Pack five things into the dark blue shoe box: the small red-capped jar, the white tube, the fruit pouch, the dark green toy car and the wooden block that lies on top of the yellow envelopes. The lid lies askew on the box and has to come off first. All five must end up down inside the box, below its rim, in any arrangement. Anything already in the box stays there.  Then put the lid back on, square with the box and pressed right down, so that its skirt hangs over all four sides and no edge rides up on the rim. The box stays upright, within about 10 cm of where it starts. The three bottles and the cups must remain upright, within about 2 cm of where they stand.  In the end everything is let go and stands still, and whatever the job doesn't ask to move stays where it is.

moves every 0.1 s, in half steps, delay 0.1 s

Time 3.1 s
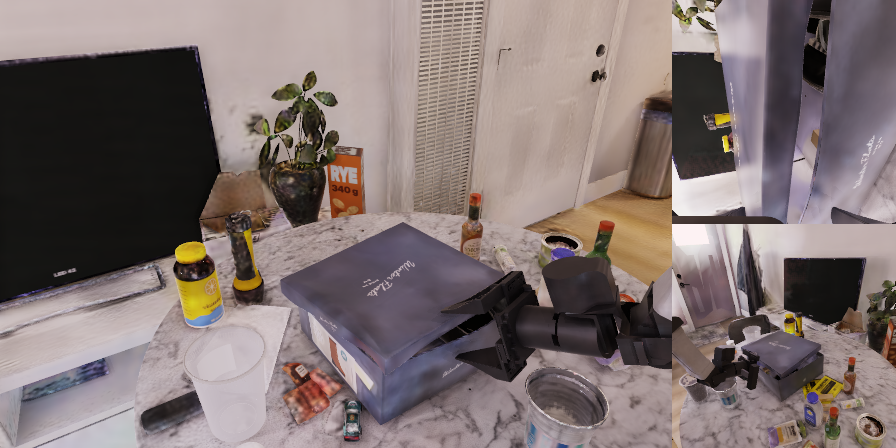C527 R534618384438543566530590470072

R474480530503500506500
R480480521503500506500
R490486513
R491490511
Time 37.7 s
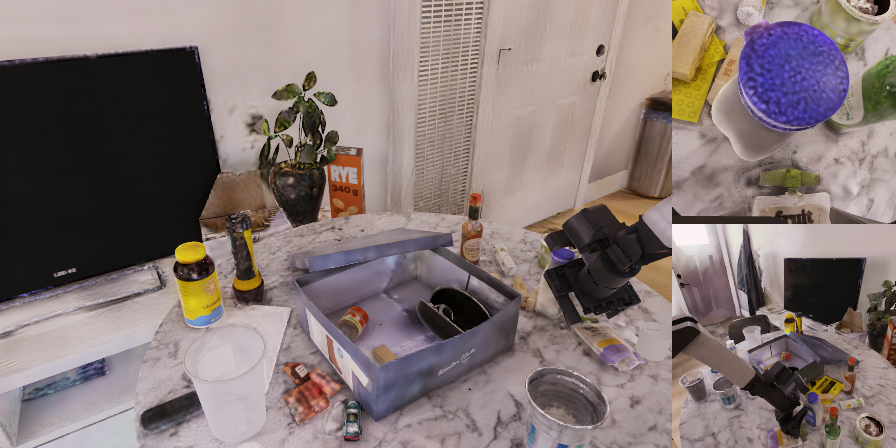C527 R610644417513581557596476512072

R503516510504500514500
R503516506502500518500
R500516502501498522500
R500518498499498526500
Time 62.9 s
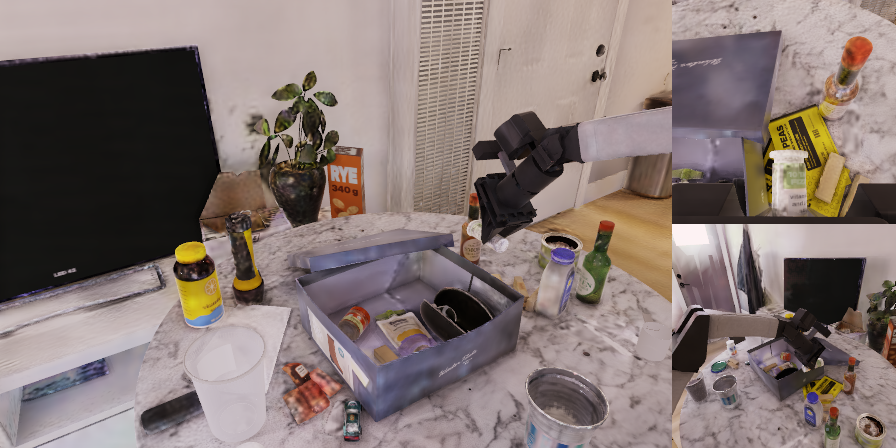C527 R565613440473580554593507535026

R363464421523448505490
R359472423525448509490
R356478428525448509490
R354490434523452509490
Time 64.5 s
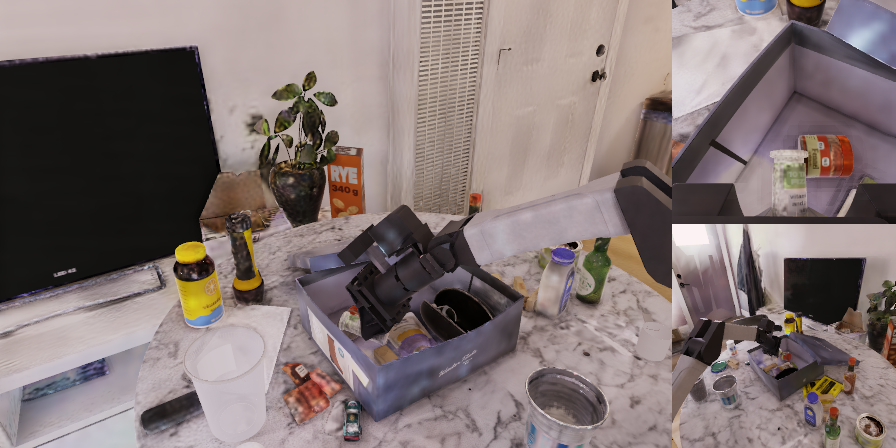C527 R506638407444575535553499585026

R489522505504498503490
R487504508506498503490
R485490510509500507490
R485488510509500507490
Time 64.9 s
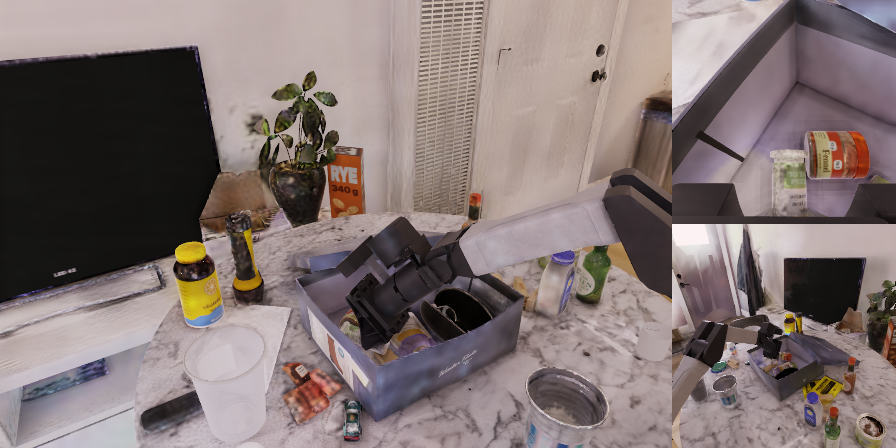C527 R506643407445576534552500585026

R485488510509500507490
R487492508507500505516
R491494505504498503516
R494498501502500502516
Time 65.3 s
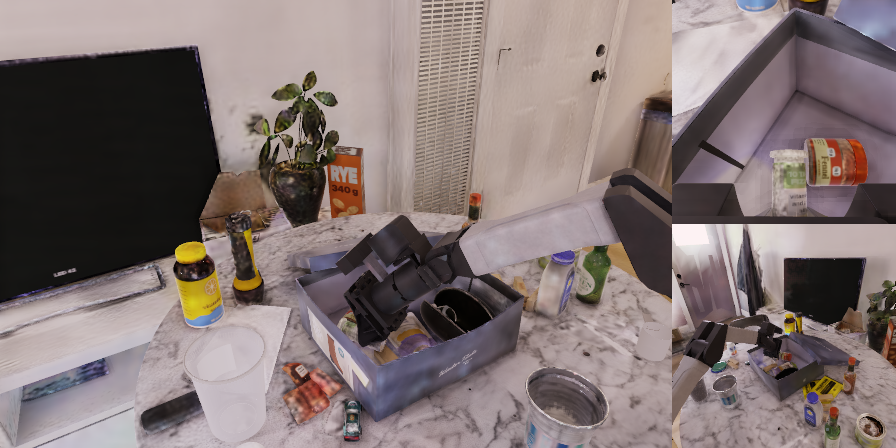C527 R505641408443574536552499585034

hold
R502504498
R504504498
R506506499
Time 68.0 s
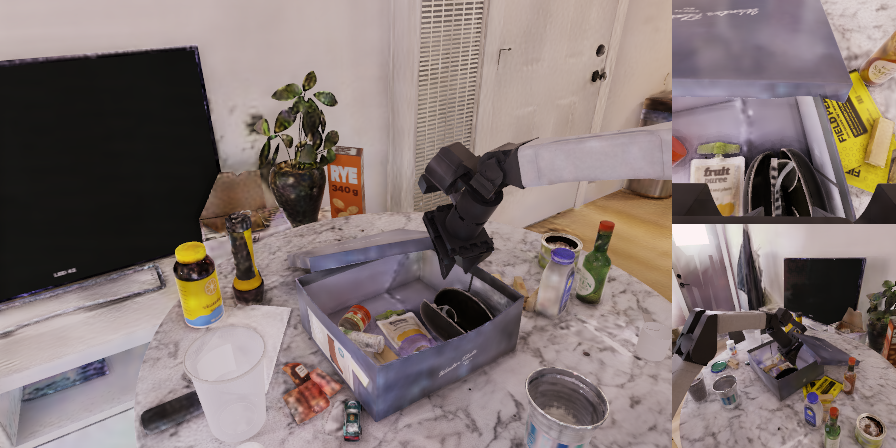C527 R550619428492585552597495524042

R617428594514544512500
R607470577511536511500
R591492565509528509500
R574516545505522505500
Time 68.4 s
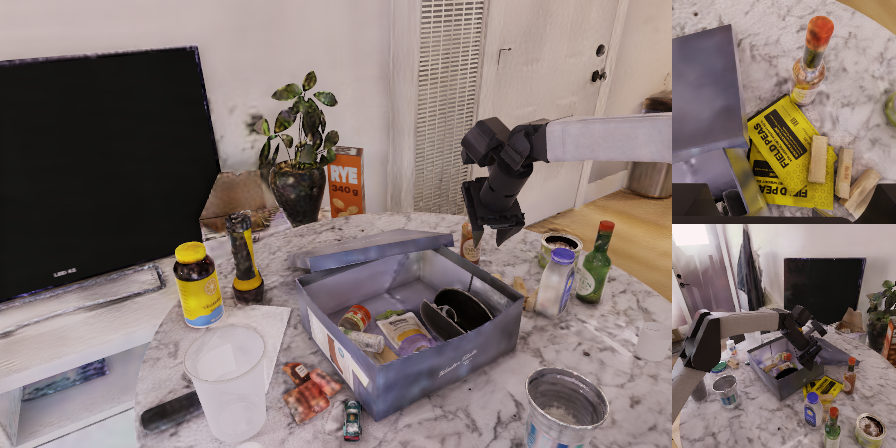C527 R569614442502583556600497501042

R569530532500518502500
R541518521502512504500
R520508514504506503500
R505500511504504503500
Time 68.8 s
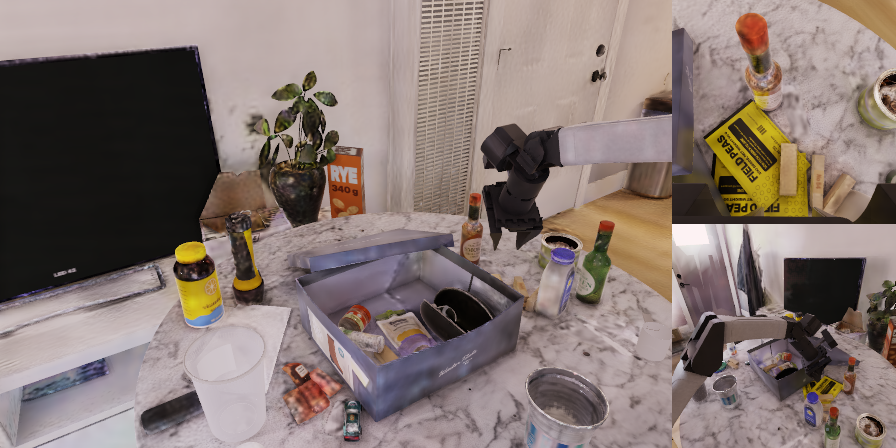C527 R579619446507584554600496493042

R501492510505502505500
R499490510507502505500
R499490510507502505500
R501492508504502503500
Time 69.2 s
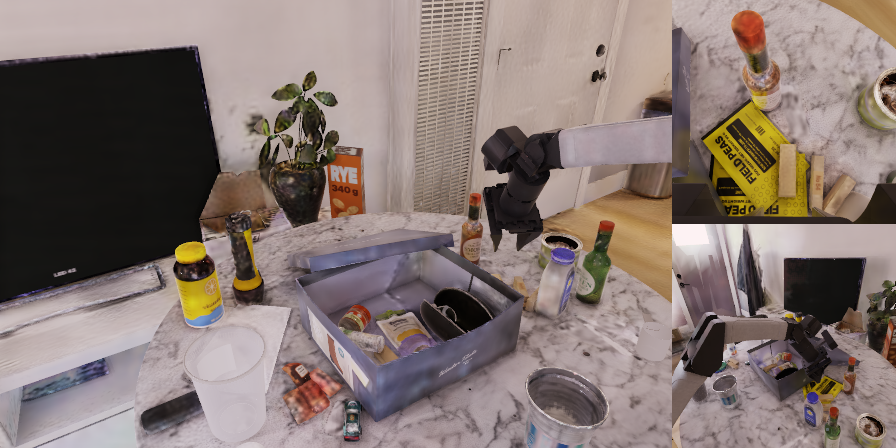C527 R579620446507584554600496493042

R503488506
R503486506
R502486504
R500488502
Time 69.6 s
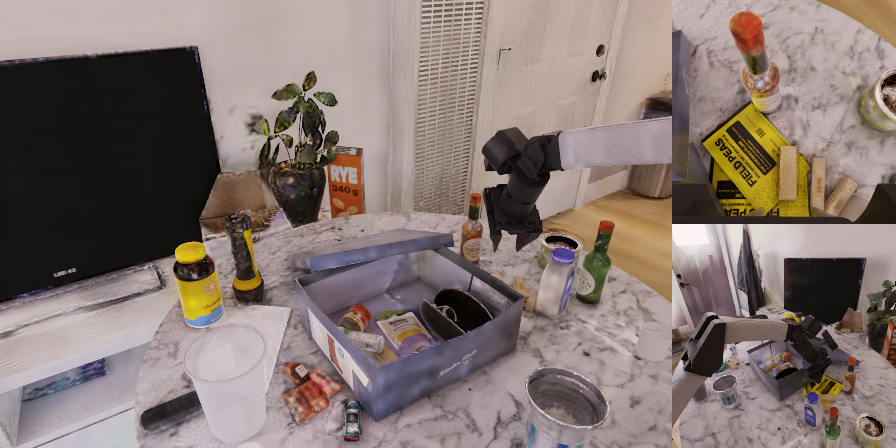C527 R579620447507583555600497493042

R498488502
R498488500
R498488500
R495516523504500503500
R492546545506500503500
R494576561506500503500
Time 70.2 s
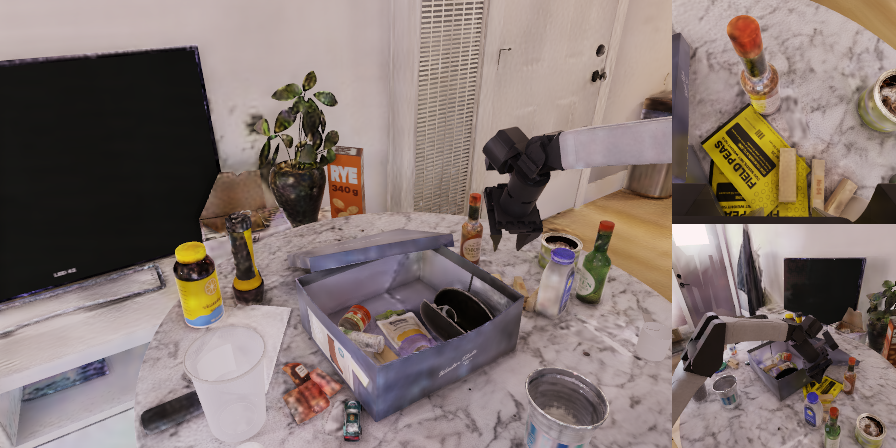C527 R579620448506583556600498492042

R498610567
R502624550
R504620534
R497594521
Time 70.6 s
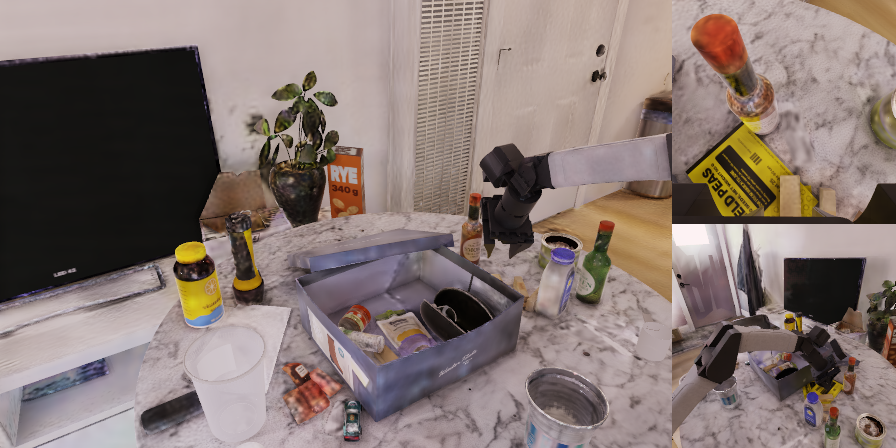C527 R580632456507581558599499489042

R490574517
R489568509498494500500
R496580497494494497500
R498580488489494495500
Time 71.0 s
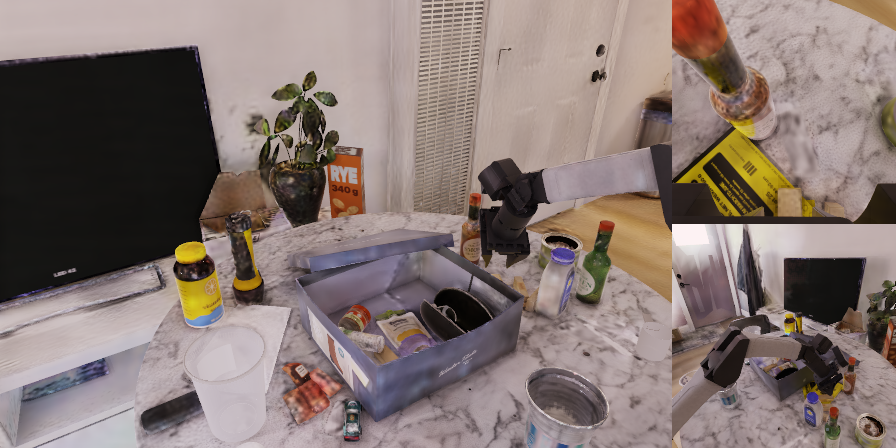C527 R580637459507580560599500488042

R500574484489494495500
R500564484489494495500
R500558484489494495500
R500556484489494495500
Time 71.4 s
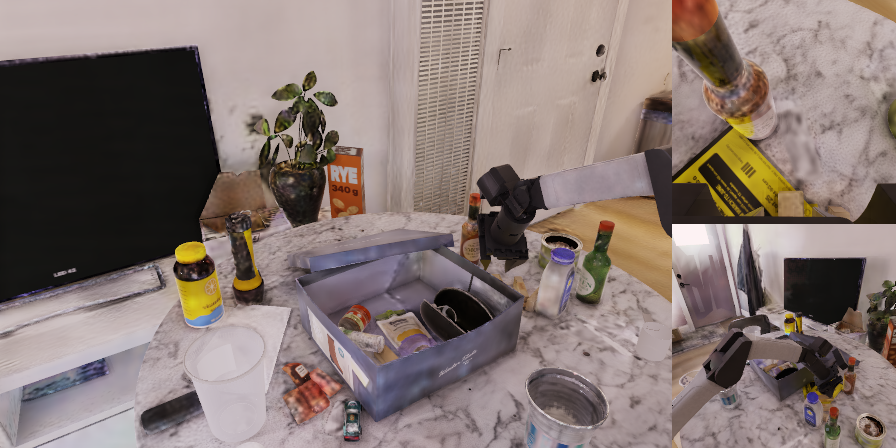C527 R580640459507580560599500488042

R500558484489494495500
R502552484489494495500
R500536486492496497500
R499516492
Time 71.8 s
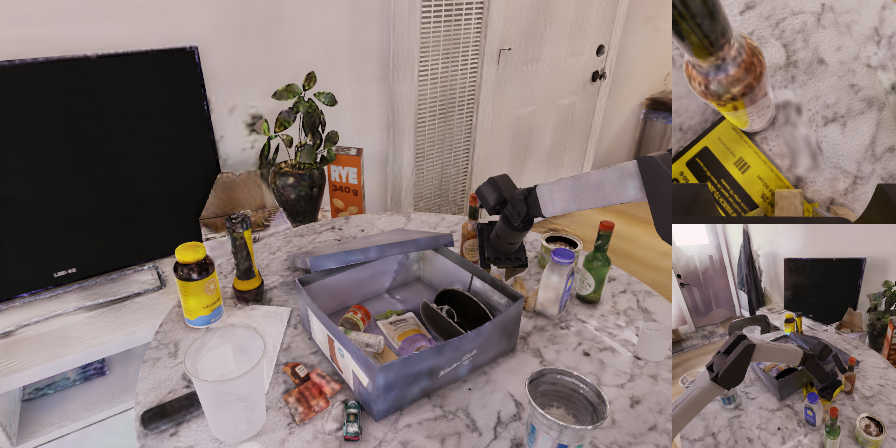C527 R580646458507582557599498490042

hold
R500496498
R500496500
R500496500
R500496500
R500496500
R500496500
R500496500
R500496498
hold
R500496498500500500460
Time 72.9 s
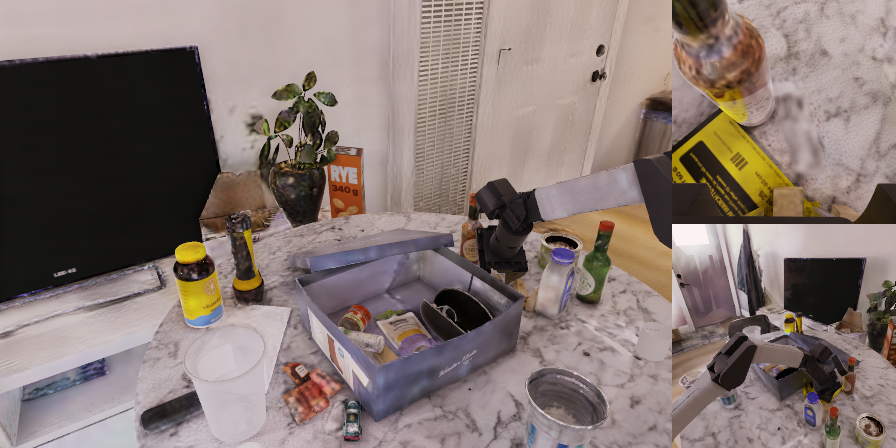C527 R580648457507583556600498491042

R500496500500500500460
R502496500500500500473
R504498499500502498479
R502498500500502498479
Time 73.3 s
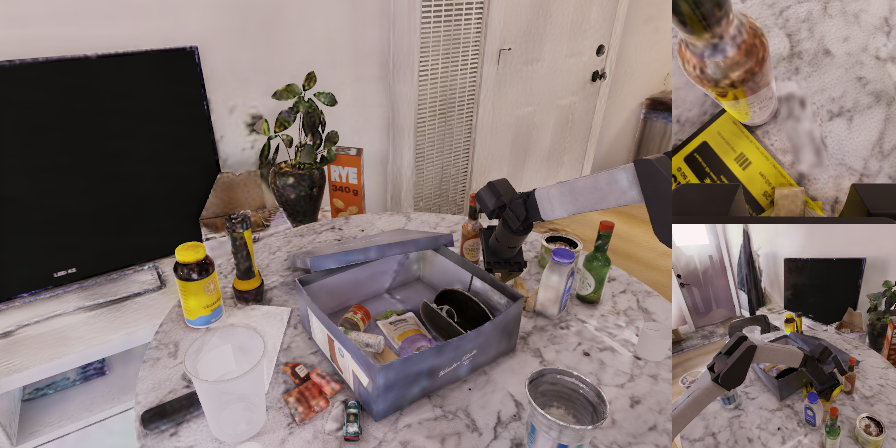C527 R580648457506583556600498491022

R502496500500500498479
R504498499
R504498499
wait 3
R502498500
hold
hold
R504498499
R507480491496502497490
R510464481491502495490
R501440490498500498490
R491416505506500503490
R486418516511500507490
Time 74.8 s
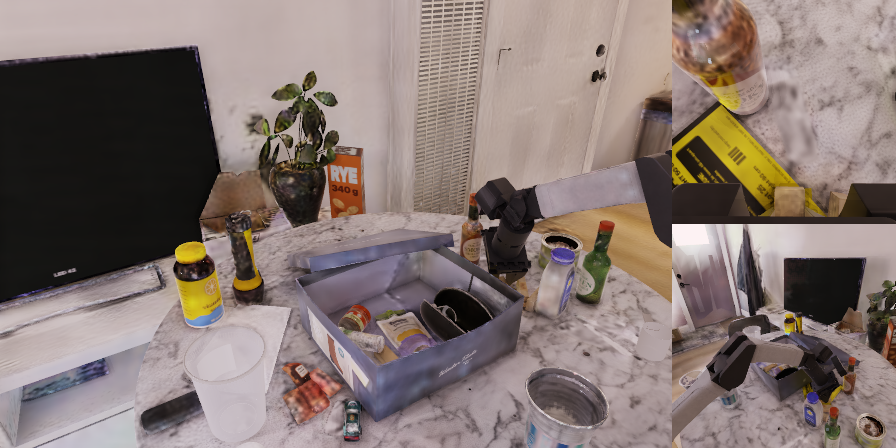C527 R582647453510586551599494491021

R481420527515500508490
R480428531517500510490
R481438529515500510490
R481444527515500510490
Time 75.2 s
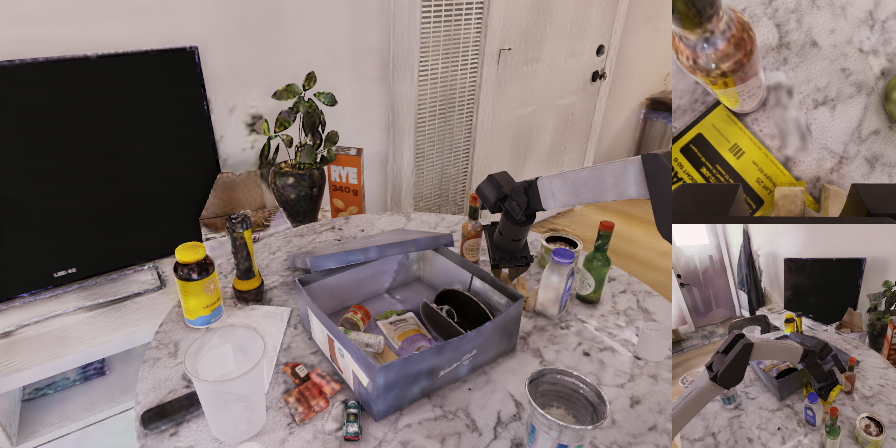C527 R582644453510586550599493491021

R481444527515500510490
R481446527515500510490
R483456524513500508490
R486476518509500507490
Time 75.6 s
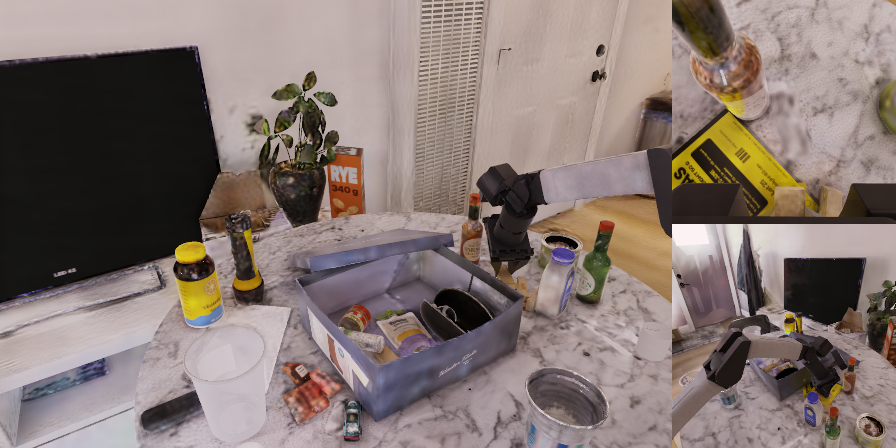C527 R582639455509584553599495491021

R489498509504500503490
R494512501
R498516496
R498516496
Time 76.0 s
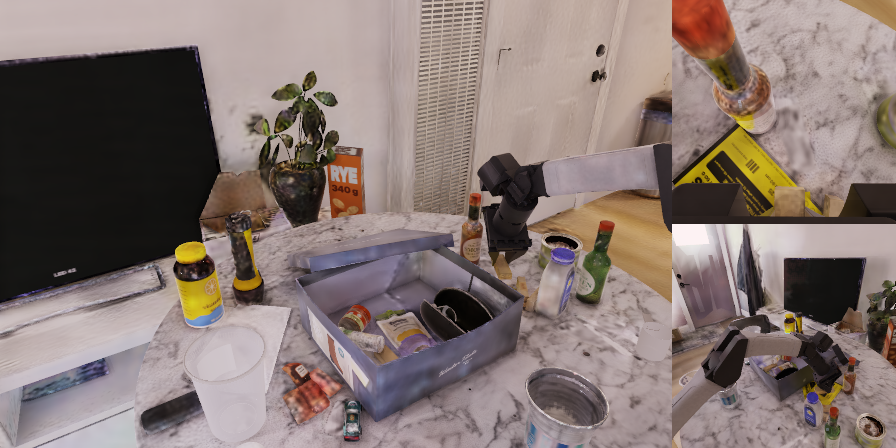C527 R580635457507582556600498490021

R498516496
R497516494
R499518494
R499516494
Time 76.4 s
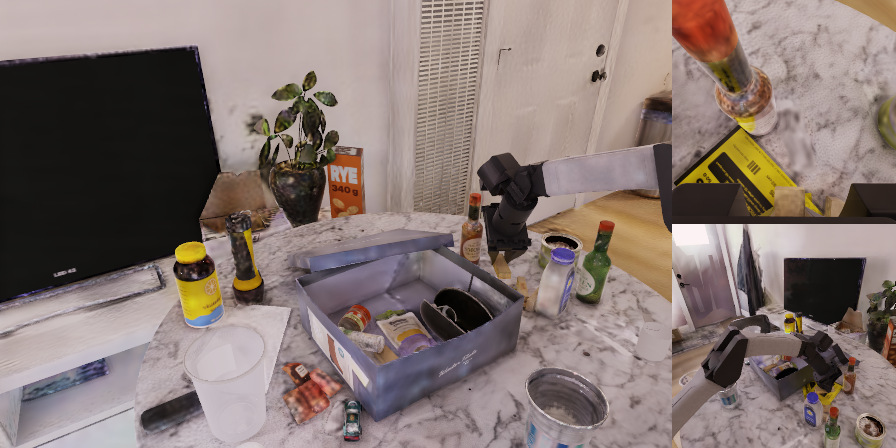C527 R580635457507582557600498491021

R501516494
R501516496
R501516496
R502494486492494497490
R505472475487490496490
R491434461489474495490
R476396453493462495490
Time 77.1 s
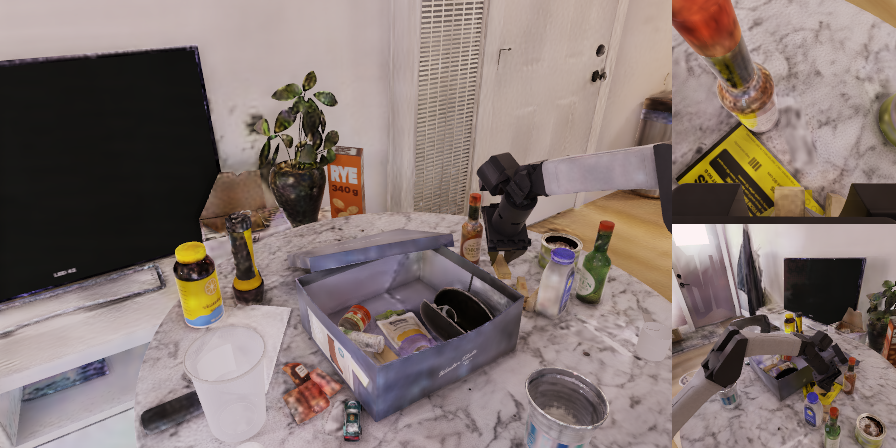C527 R580635456507583555600497492021

R453364433498452498490
R433336418504446501490
R412346408508448503490
R399376404508450503490
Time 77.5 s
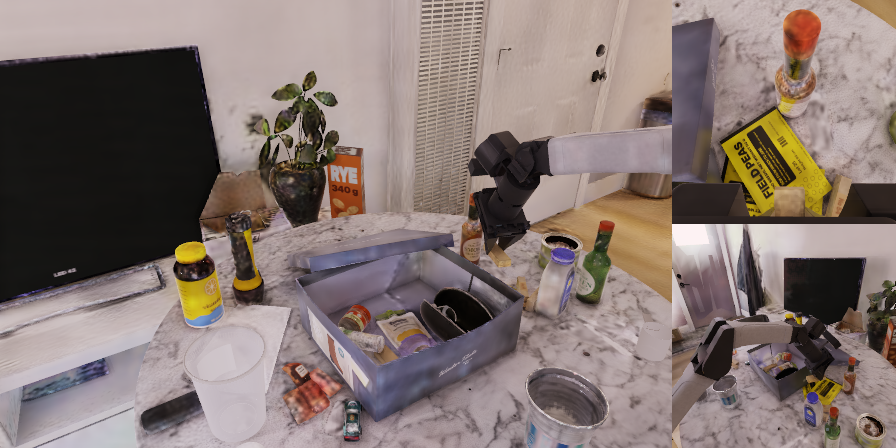C527 R571620449495583555599498512021

R389438403504458499490
R389492403500464498490
R395532406498472496490
R398546412498476496490
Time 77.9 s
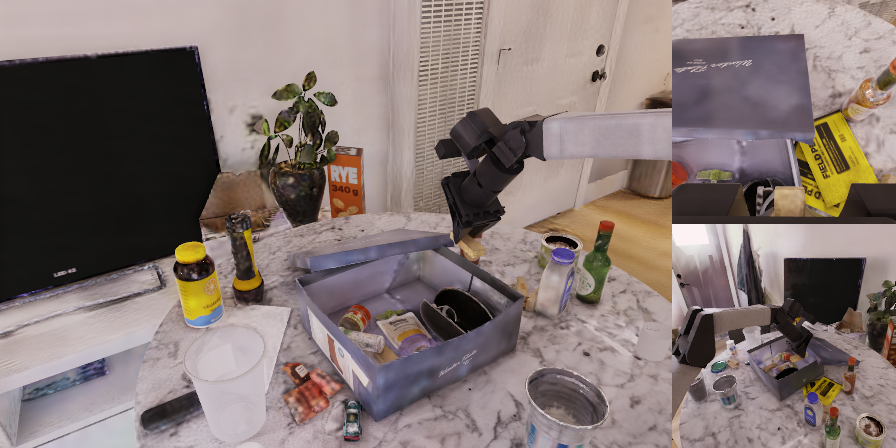C527 R550610434480581556594500533021

R404548426502482500490
R407556433502488502490
R422578441500492498490
R437590448499496494490
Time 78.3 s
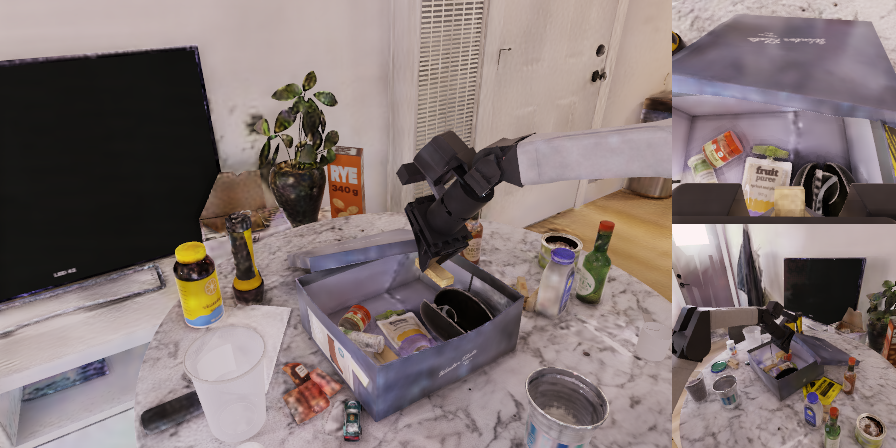C527 R532614420471580553589502546021

R461592463499498494490
R477588475501500494490
R493576495501504496490
R501570510503504496490
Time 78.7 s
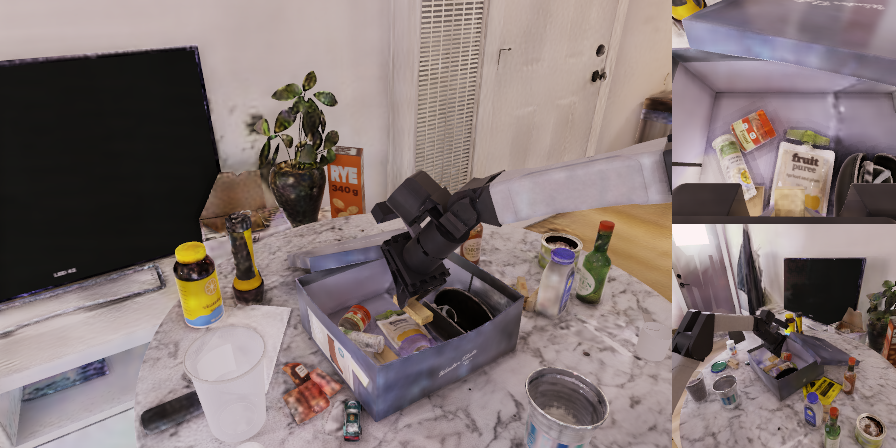C527 R523627411469581550586501551021

R511570511501506494490
R519574508499504490490
R523560505499504490490
R521544503499504490490
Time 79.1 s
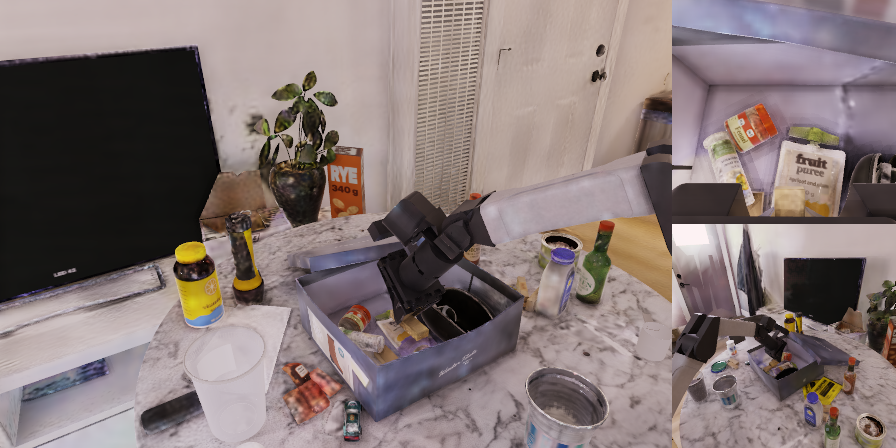C527 R522634411470582549586501551021

R521528505501504492490
R517518508501504494490
R517518508501504494490
R517518508501504494490
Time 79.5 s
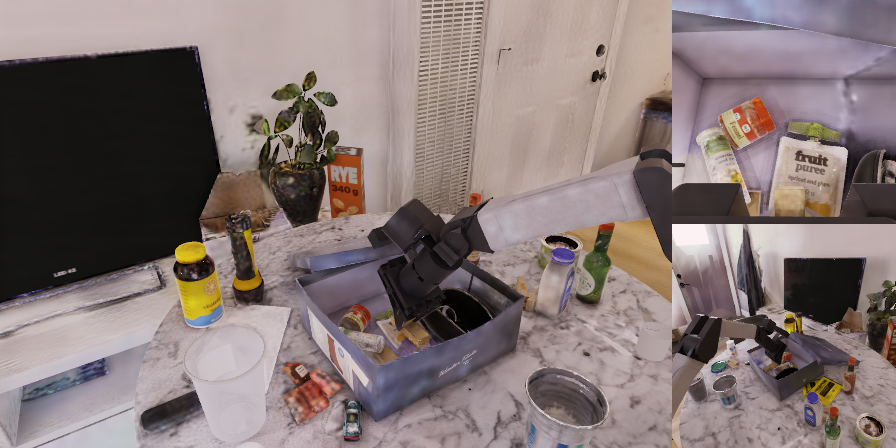C527 R523637411471582549586501550021

R517518506501504494516
R514518502499502494516
R510514499499502496516
R506508499
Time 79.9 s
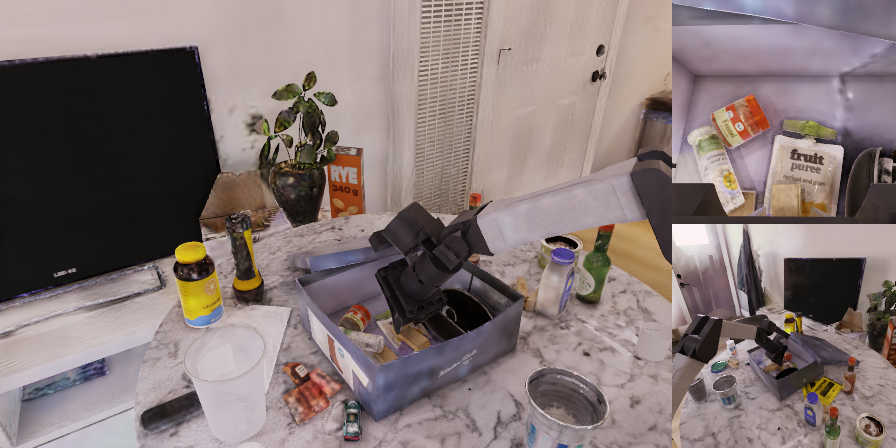C527 R524638411473582550587499549038

hold
hold
hold
hold
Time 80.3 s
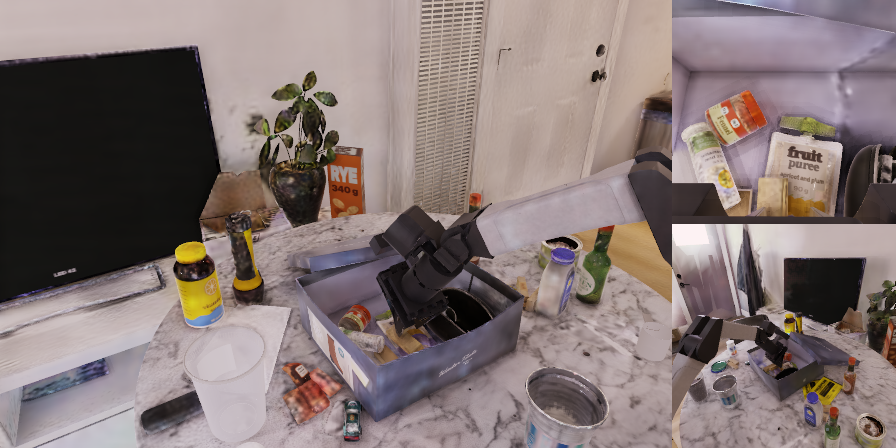C527 R524639411474583550587498549037

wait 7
R513472490498500496500
R526446479493502491500
R525414477497506494500
R523380477501510496500
R505348463511518505500
R488328451520522514500
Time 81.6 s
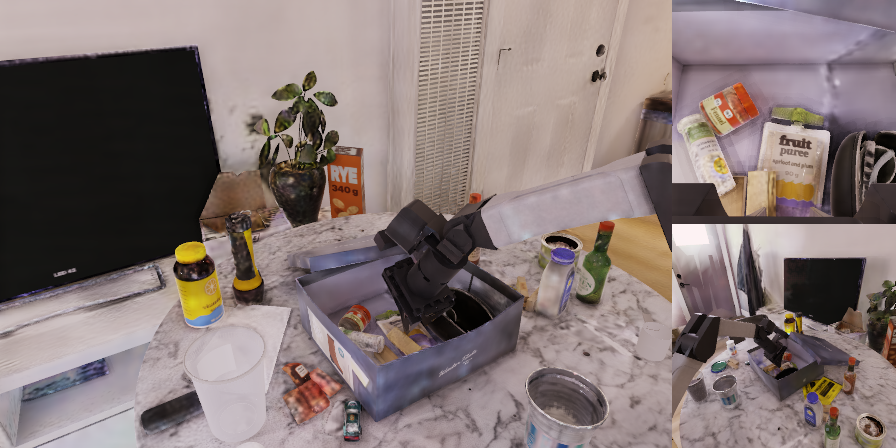C527 R528635409479585549589495546037

R463328416527524519500
R453344385527522523500
R456388360525522521505
R463424355521522520505
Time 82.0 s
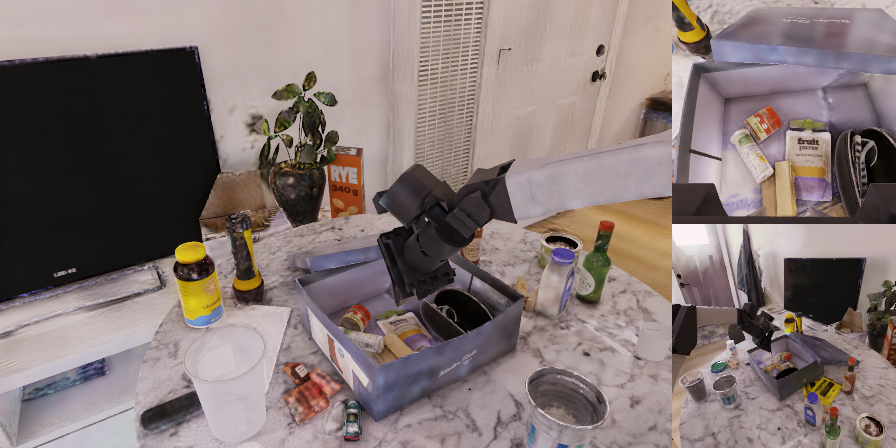C527 R521613397476575562593499538038

R464460359519522520508
R460476364519520522500
R454500377517516522505
R446518390517510522500
